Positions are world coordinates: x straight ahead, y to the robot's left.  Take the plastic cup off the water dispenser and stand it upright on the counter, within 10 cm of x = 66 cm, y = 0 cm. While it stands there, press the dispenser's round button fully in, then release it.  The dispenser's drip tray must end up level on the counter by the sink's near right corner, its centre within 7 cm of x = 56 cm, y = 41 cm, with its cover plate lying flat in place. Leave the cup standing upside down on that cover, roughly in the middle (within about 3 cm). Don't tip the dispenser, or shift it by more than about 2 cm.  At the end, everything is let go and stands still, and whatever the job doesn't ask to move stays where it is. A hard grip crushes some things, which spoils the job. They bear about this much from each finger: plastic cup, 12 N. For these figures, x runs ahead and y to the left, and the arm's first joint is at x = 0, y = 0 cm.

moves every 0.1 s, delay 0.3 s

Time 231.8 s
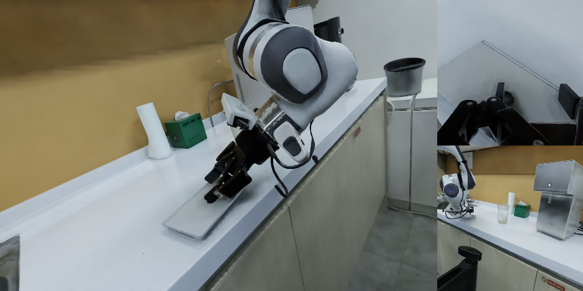C517 R473555349416554501495490599062e580426312

R454540466498488491500
R458540469499489491500
R462537472499490491500
R457539470500489491500e458534512
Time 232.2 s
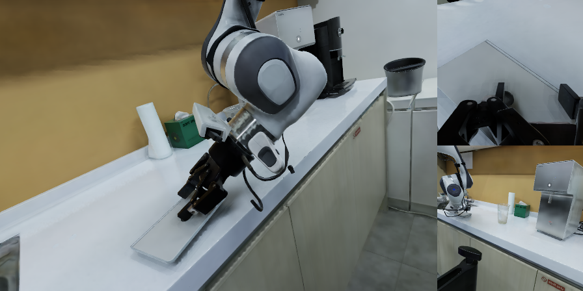C517 R461555340416554491483491598062e574429313

R456540471499490491500
R462538475499493492500e461532511
R461539477499493491500e461534512
R467536481500495492500e465531510
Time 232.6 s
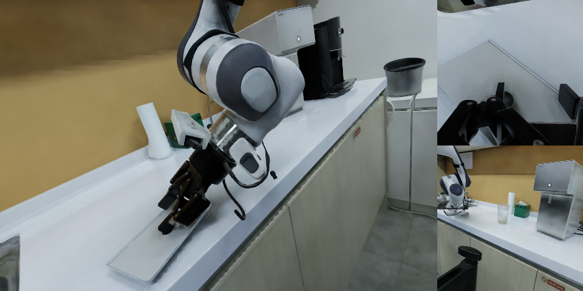C517 R455555335417554485476491597062e571431313

R466538481500494492500e463533511
R462539480500494492500e461535512
R471541484500496492500
R482539491500498492500
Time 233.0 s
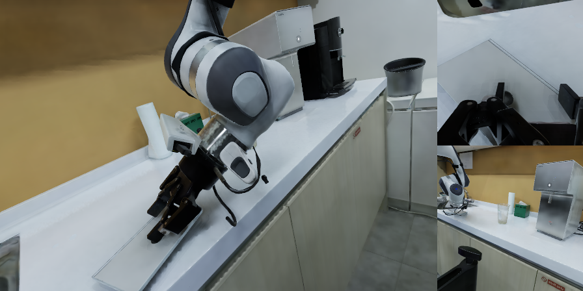C517 R449555331419555480471491595062e568433313

R490540495500498492500
R493539496501498492500
R495538496501499492500
R497538497501499492500
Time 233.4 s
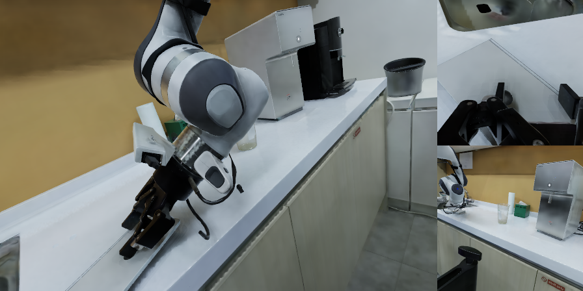C517 R441555326419554477467491594062e563437314

R499538497501500492500
R500537498501500492500
R501537499501500492500
R500500500500500500500
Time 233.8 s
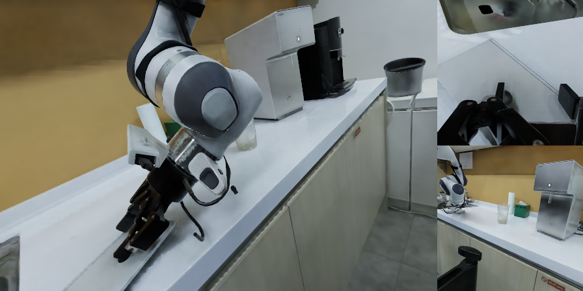C517 R439555326420554476466491594062e563437314

hold
hold
hold
hold
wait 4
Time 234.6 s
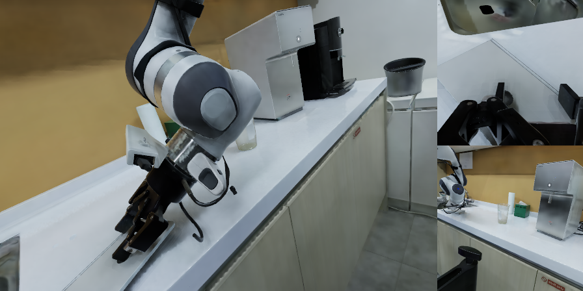C517 R439555325420554475465492593062e562438315

hold
hold
hold
R501497501
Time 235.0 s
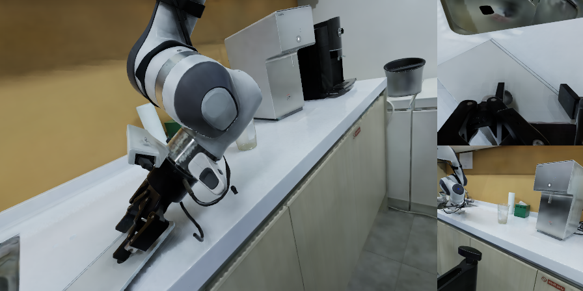C517 R439555325420554475466492593062e564437315

R502492501
R511480506
R519468510
R530465517500501500521
R539465520499503500521
R544468521498503501519
R537475512497502501511
R537482513495504502500
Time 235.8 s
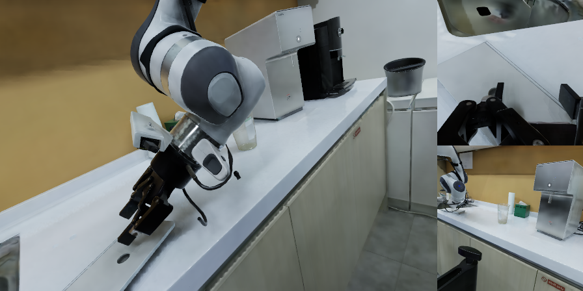C517 R444548331419554478467489594071e568433314

R537487516494507504500
R540490521494510505500
R532491519495508506500
R533490521496508507500
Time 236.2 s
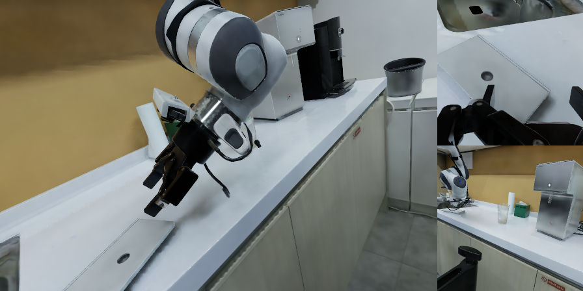C517 R455544337418554482472490595083e576428312

R533489523496509507500
R537488526496511508500
R530488520497509507500
R531487521497509508500
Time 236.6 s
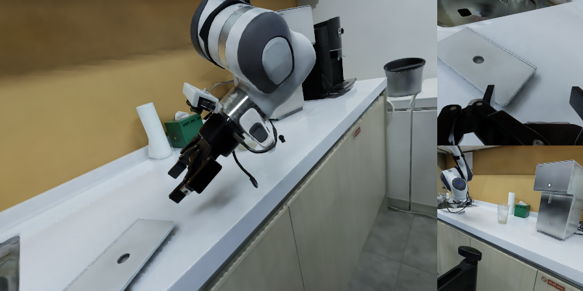C517 R465544344414550488482493598083e581425311

R532487523498510508500
R535488527497511509500
R529488522498509507500
R530489524498509508500
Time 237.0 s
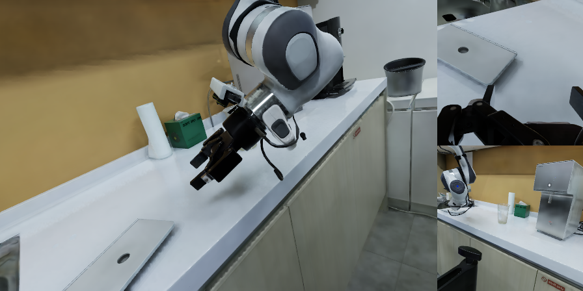C517 R474544351411546496492495600083e586423310

R530489526499509508500
R533489529499510509500
R528490524499508508500
R528490526499508508500
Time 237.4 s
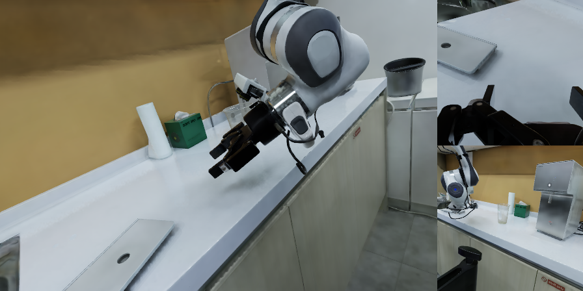C517 R483544358409542504503496600083e590422310

R529490528499508508500
R531491532499509509500
R526491526500507508500
R526492527500507508500
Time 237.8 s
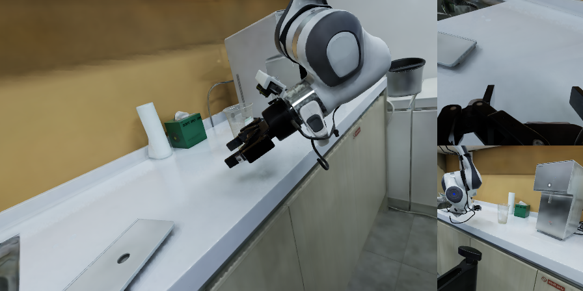C517 R493544367408537511511497599083e592421311

R526494529500507508500
R529495533500508508500
R523496528501506507500
R524499529501506507500
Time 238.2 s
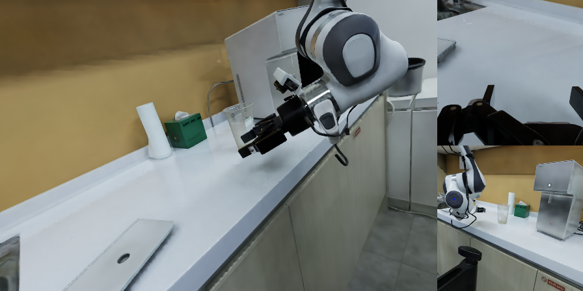C517 R501544375407532519519498598083e594421313

R523502531501505508500
R526504535501506508500
R522504529501504507500
R522505530501503506500
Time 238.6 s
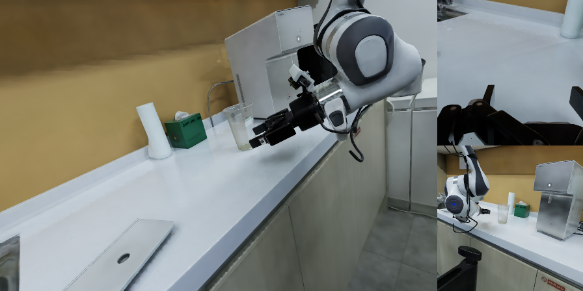C517 R509543384407527527527498596083e596422316

R522505532501503507500
R523504536501504507500
R519504531501503506500
R517505529501502505500
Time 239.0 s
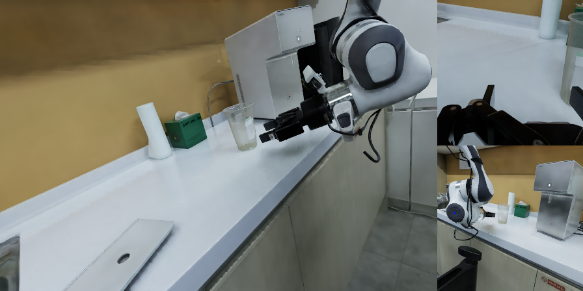C517 R518544393408521533534499594083e596424321

R513504525501501505500
R512503522501501505500
R510503520501500505500
R509502517501500504500
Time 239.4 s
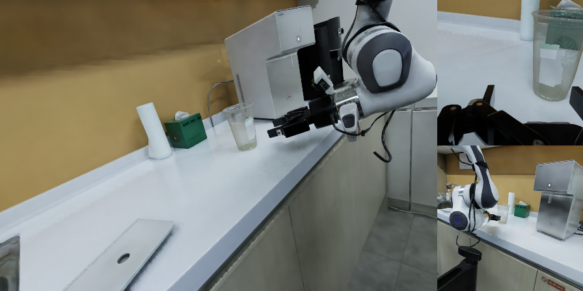C517 R525545401410517539539499592083e597426326

R507502514501499503500
R505501512501499503500
R504500511501499503500
R504500511501499503500
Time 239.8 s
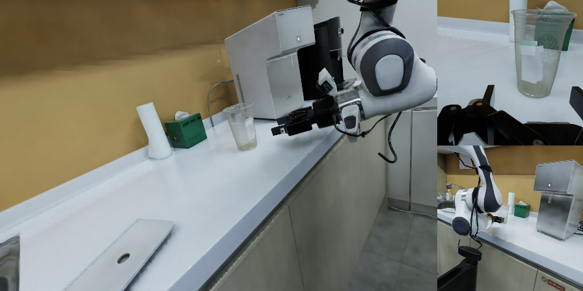C517 R528546406410514542542500591083e597428330

R505501511501499503500
R504500509500498503500
R502500507500498503500
R500500504500497502500
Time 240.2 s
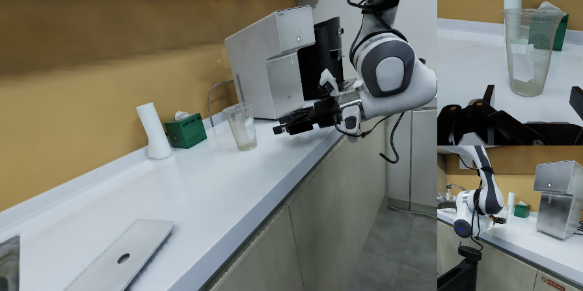C517 R530547408411513543544499590083e597429331

R499499503500497502500
R499499502500497502500
R499499503500498502500
R500500503
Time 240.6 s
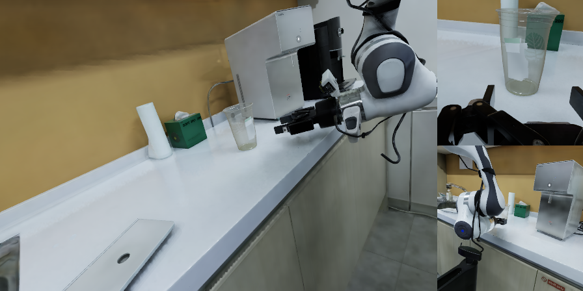C517 R531547409411512543544500590083e597429333

R499500502
hold
hold
hold
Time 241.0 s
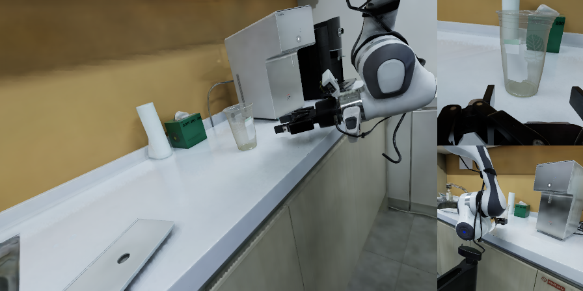C517 R531547410410511542542499591083e597430333

hold
hold
hold
R495500501500500499500
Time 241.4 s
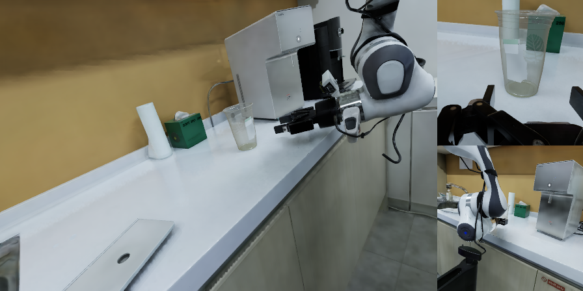C517 R531547410410511542542500591083e596430334

R490500504499500498500
R478501511498500495500
R467503517497500492500
R470504516497501492500
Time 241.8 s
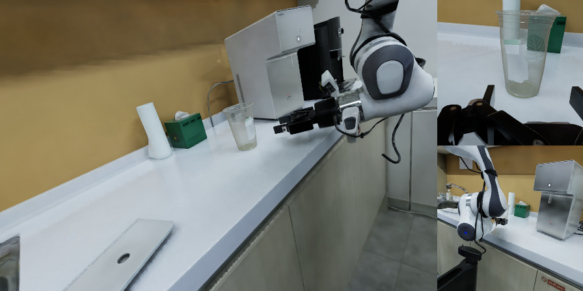C517 R529546410409510541541500591083e596430334

R465505517498502494500
R466508517498502495500
R468512518498503496500
R477512515498503497500
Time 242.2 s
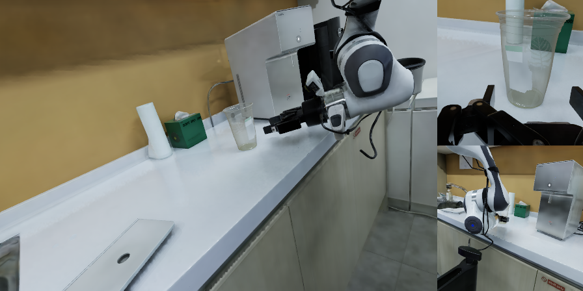C517 R521546413409516539540500592083e593431333

R479513514498503497500
R482513513499503497500
R483512513499503498500
R484510512499503498500
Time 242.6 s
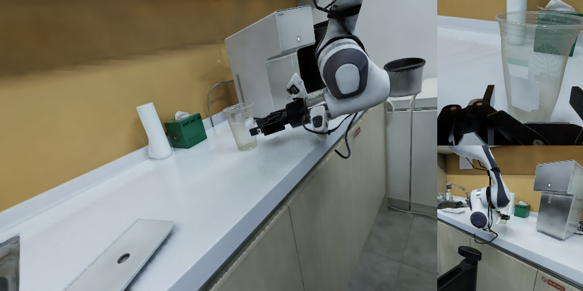C517 R513547417410517539540500592083e590432334

R486510510499503498500
R488509509499503497500
R489509508499503497500
R490508508499503498500
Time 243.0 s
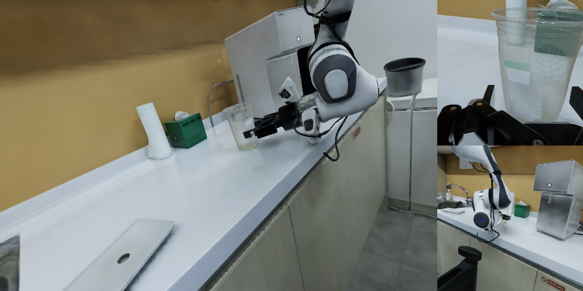C517 R508548419410517539540500592083e587435336

R490508508499503498500
R493508507498503498500
R495507505498503498500
R497506504499503498500
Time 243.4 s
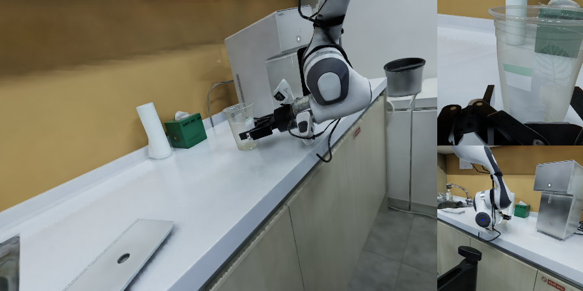C517 R506549421410517539540500592083e586436337

R498506503499503498500
R498506503499503498500
R499506503499503498500
R498504502
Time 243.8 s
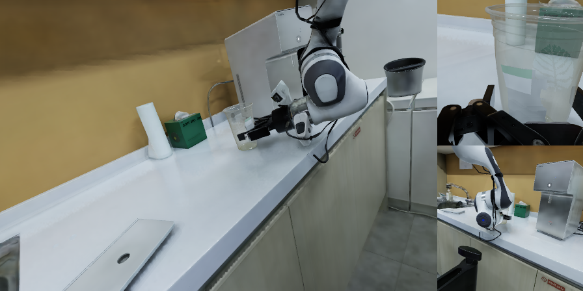C517 R505549421410517539540500592083e585437337

R499503502
R500501502
R501501501
hold
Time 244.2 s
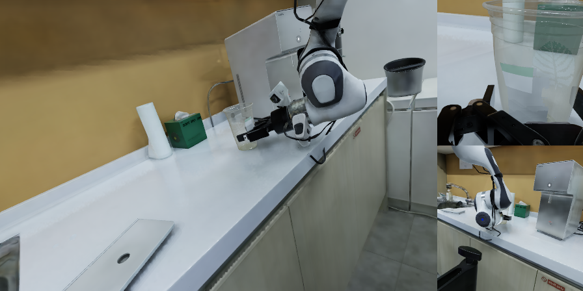C517 R504550422411519541542501591083e585437338

hold
hold
hold
hold
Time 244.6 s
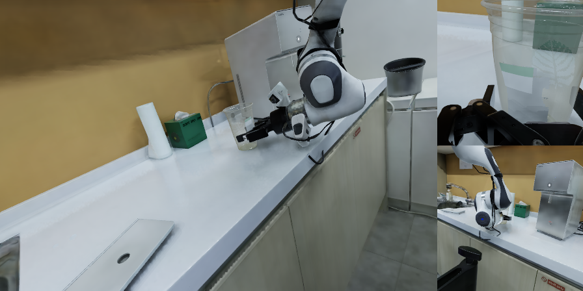C517 R504551422411519541542501591083e585437338

hold
hold
hold
hold
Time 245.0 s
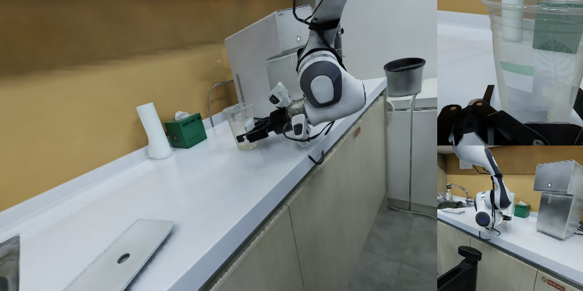C517 R504551422411519541542500591083e585437338

hold
hold
R500499499500499500492
R500499500500499500492
R501499500500499500493
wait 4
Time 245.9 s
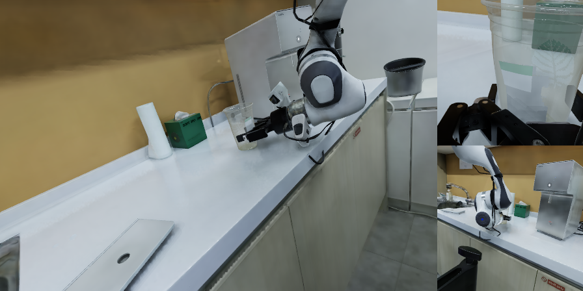C517 R504551422411519542542500591075e585437338

hold
hold
hold
hold
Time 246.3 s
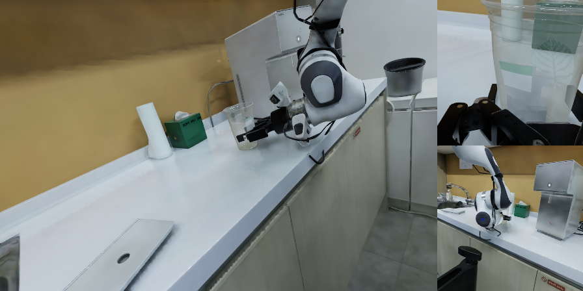C517 R504551422411520541542500591075e585437338

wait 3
R500495500
R500490500
R499478498
R499465497
R495456489
R492452480
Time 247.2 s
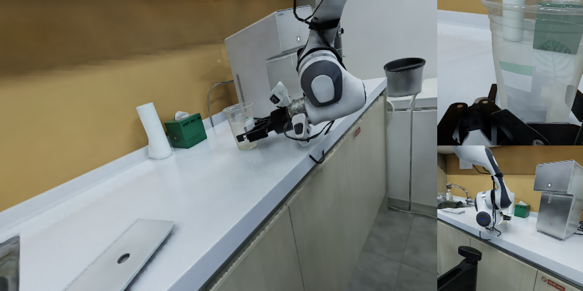C517 R504550422411519540541500591075e586436337

R488452470
R486453464
R491467471498502498500
R498480480498503499500
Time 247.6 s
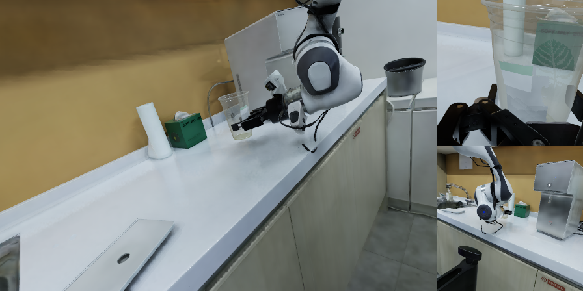C517 R501538421410518540540499592075e588431331

R503492489498503499500
R505499495498503499500
R504501497498503499500
R503501498498503499500
